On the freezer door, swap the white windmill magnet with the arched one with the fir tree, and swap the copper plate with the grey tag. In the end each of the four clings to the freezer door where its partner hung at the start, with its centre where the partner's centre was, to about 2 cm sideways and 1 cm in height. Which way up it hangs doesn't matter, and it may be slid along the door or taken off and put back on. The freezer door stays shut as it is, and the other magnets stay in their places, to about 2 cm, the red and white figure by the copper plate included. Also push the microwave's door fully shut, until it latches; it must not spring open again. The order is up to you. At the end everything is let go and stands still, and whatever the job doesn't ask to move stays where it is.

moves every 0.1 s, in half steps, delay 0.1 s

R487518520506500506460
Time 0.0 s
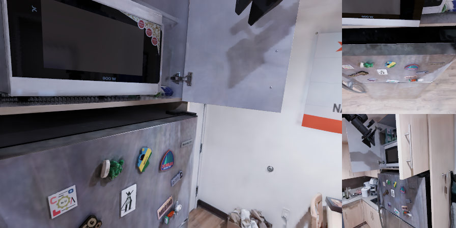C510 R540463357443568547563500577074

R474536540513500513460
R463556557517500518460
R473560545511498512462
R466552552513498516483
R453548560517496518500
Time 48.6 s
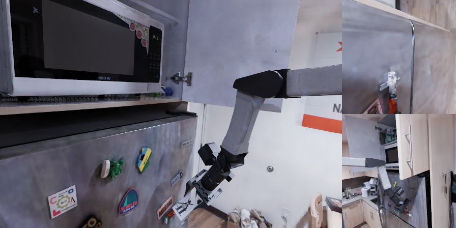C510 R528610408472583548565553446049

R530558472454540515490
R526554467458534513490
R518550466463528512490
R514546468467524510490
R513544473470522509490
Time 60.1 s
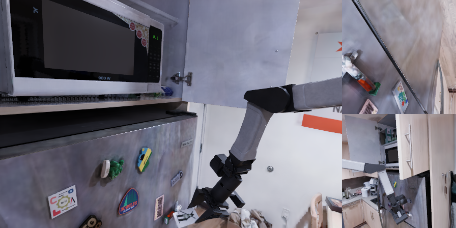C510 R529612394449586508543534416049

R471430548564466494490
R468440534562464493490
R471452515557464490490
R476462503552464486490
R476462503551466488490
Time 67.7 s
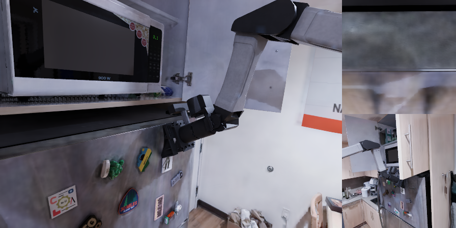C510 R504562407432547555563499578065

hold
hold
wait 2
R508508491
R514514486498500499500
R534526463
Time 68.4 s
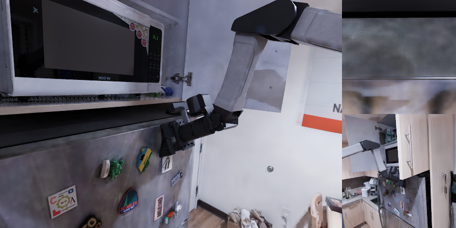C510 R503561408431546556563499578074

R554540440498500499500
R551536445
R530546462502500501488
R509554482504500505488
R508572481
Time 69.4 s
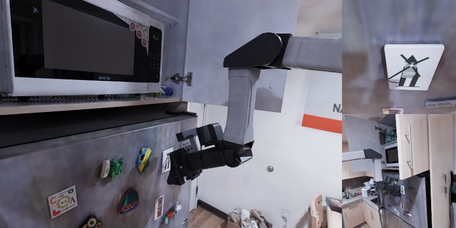C510 R511582398430545556562499578062

R494586484
R499596480
R500598478494502501500
R500594481494502501500
R507574478494502498500
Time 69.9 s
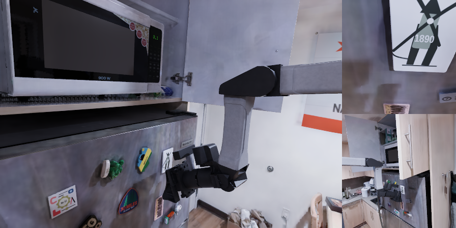C510 R507596399429541556562499579062

R507566478492502497500
R504562483492502497500
R501564484491502496500
R510570478488502492500
R517574471485502490500
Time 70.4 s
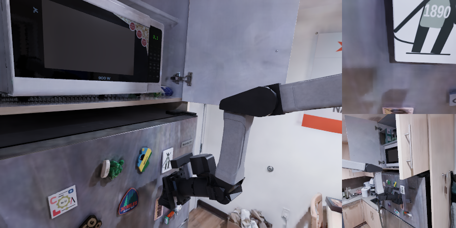C510 R504601400427537558562499579062

R521574468485502490500
R522574467485504490500
R521570468486502488500
R518568469486502488500
R519562472486502488500
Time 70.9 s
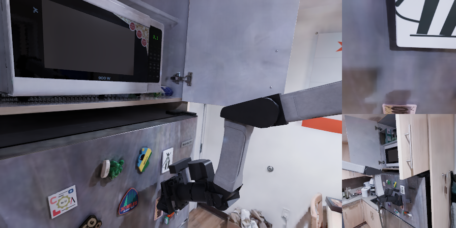C510 R503605400427537558562500579062

R521558471486502488500
R524554470486502488500
R525554469485502490500
R525552469487502491500
R525552469487502491500
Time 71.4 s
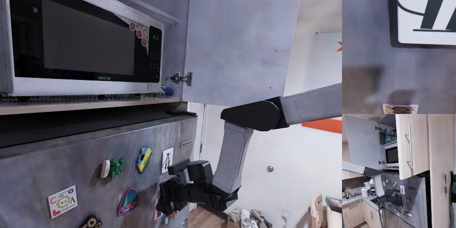C510 R502606401427537557562500579062

R523546472488502490500
R516532479491502492500
R506512492
hold
R498494503
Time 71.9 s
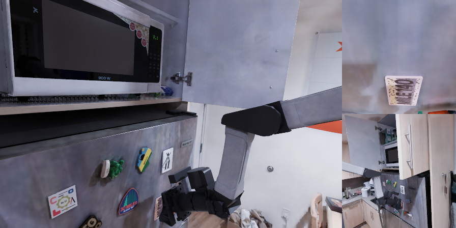C510 R506613396430544556563502578062

R498494503
R498494503
R498494503
R498494503
R498494503
R498494503
R498494503
R498494503
R487490513
R478488522
R476486525499498502500
R475486527
R483494518
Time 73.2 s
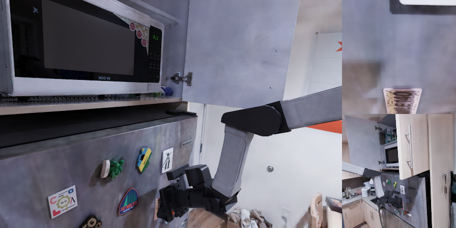C510 R503611399429543557563501578062

R487500516495500497500
R492502512495500497500
R490498512
R491500511
R490498512
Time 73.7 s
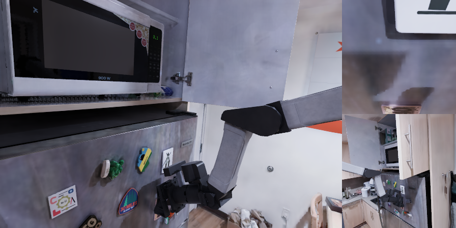C510 R501610401430543556563502578062

R490494512
R492496509
R496500507
R496500507
R494496508
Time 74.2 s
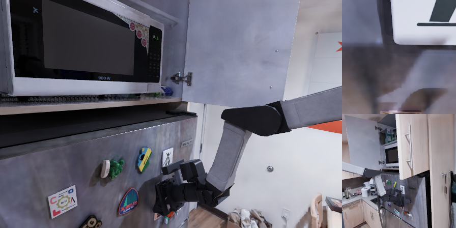C510 R500610402430544556563502578062

R496496507
R496498507
R496498507
R497498505
hold
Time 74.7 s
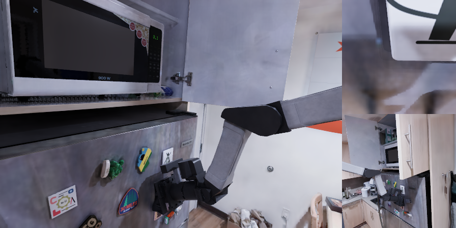C510 R499609403430544556563502578062

R504508493
R503506495
R503506495
R503506495
R503504495
R502504497
R503504495498498499467
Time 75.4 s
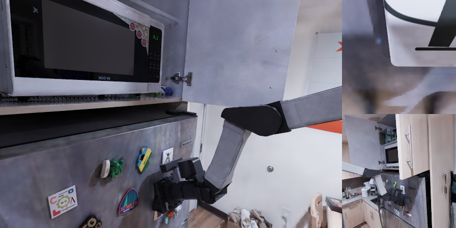C510 R498609404430544556563502578062

R503504495498498499467
R503504495498498499481
R503504495498500499490
R502504497498500499491
R502504497498500499491
R500504493
R498506489
R493506481
R489506476
R485506471
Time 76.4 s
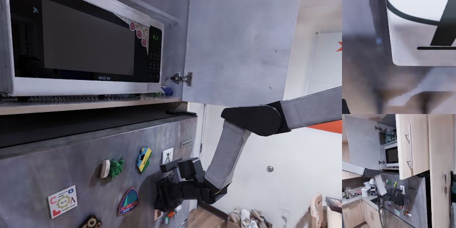C510 R498609403429544555563503578040

R480504472
R480496482
R484492495504504501490
R488492500504506501490
R488492500504506501490
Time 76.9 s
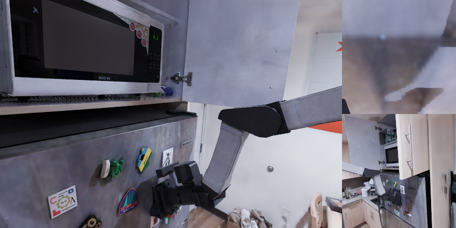C510 R495611397428546552560504580040

R488492497504506501490
R486492496504506501490
R488492497504506501490
R489490502506506502490
R493490507506506502490
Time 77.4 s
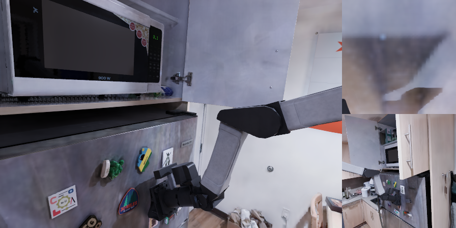C510 R494611395429547552561504579040

R494490508505506503490
R494490508505506503490
R494490508505506503490
R494490508505504503490
R494490506
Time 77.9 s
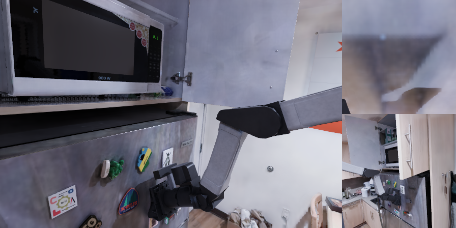C510 R494611395430547554562503578040

R492490504
R494490506
R495492504
R495494504
R496496502
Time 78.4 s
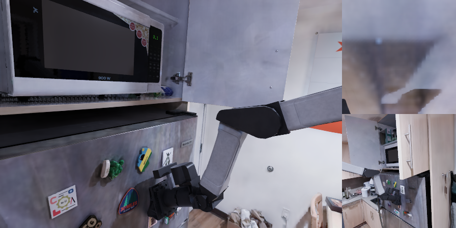C510 R494610396430545555563503578040

hold
hold
R500502500498500499517
R500504500499500497517
R502506497498500496513
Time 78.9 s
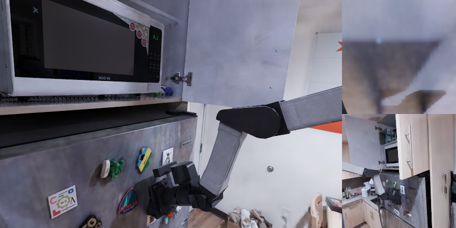C510 R493609396429543556563503578051

R504506498
R504506498
R504506498
R504506498
R510512492
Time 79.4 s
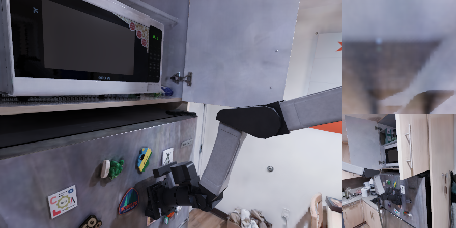C510 R493609396429544555563503578056

R516516487498500496500
R537524469
R558532452500500500500
R553526456
R545486494492498516517
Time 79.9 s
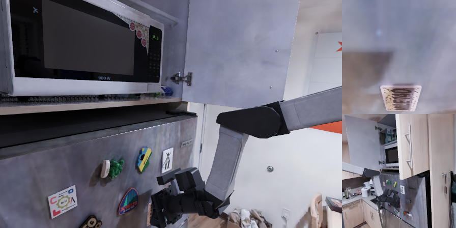C510 R500616390432550554563503578056

R540452531483498529517
R542434552472498539508
R537412582469500544500
R514390595470496550500
R498382590470492552500
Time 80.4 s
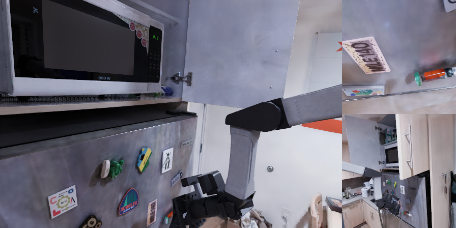C510 R516618391430554547566523572074

R483404558478488541500
R487424544475486534500
R494438539473488530500
R497442541472488527500
R499448538480492523500
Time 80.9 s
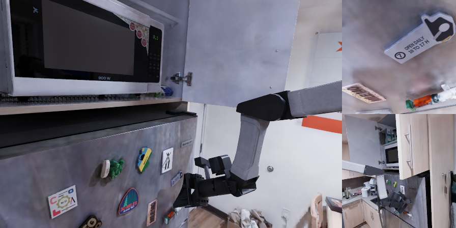C510 R517608402419544539558547567074

R505454537482494520500
R501462527483494515500
R498466525483492515500
R501470524486494514500
R506476520487494513500
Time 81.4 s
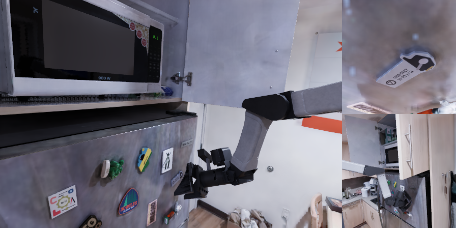C510 R517602409415540534552558563074

R514490512485496509500
R517500504483496508500
R517504499483496508500
R516508494484496506500
R515508491487496506500
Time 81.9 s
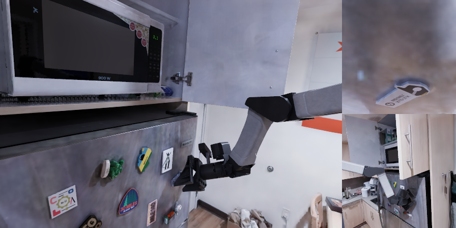C510 R517598414413537532548563560074

R514506490491496503500
R513504492493498503500
R512504493495498504500
R513502494
R512504496
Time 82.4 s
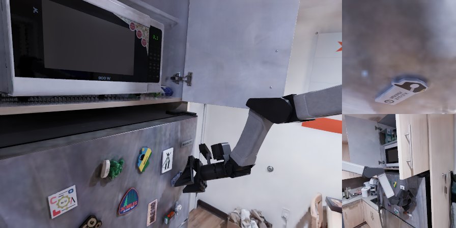C510 R517599413412537530547566559074

R509504497
R502502497
hold
R497496501
R496496502
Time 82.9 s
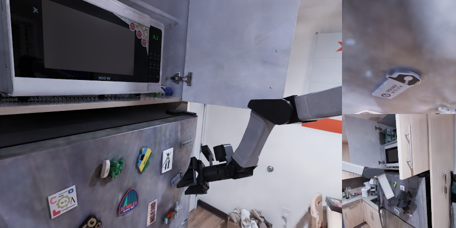C510 R519600413411537529546568557074

R496496502
R496496502
R496496502
R498496503
R498496503
R499496504
R494484520500502500500
R489472536
R486462546497502501500
R485460548494502501500
R490472534491502499500
R496482521489502498500
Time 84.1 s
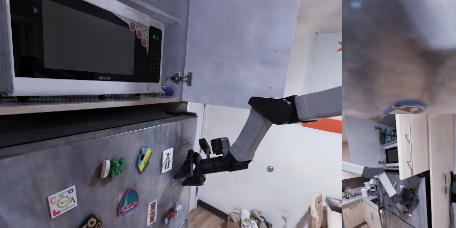C510 R516593420411534530545567559074

R500496507488502497500
R501496506491502496500
R503496507492502497500
R503496507494502498500
R502496508
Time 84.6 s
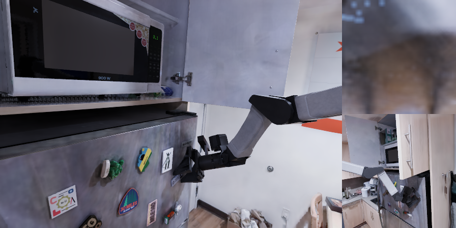C510 R515592421411535529546568557074

R502494508
R503498507
R504498505
R502498504
R502498504
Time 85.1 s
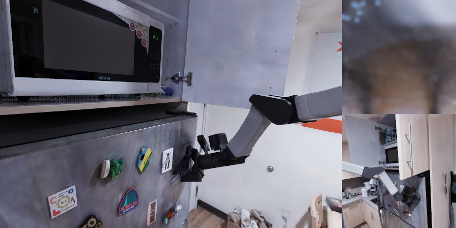C510 R515592422411535529546569556074

R502498504
R502498504
R502496504
R499496504
R499496504
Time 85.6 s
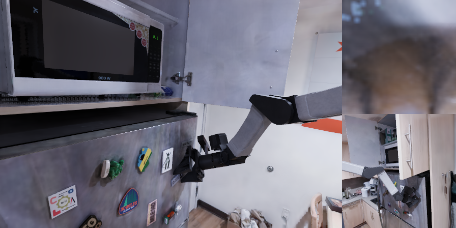C510 R515592422411536529546569555074

R498496503
R498496503
R497492501496500502491
R494488498494500506491
R492484497493500507488
